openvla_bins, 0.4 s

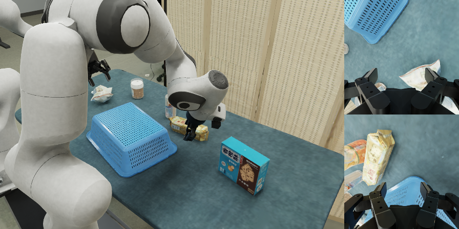R 59 62 1074, -23 50 83, -12 84 -54, 62. L -350 -158 1349, 35 87 35, -92 25 31, 85. Camera 754, 0 -83 -55

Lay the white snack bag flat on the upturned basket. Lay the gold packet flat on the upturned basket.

155 111 151 90 159 154 185 118 109 158 139 72 135 255
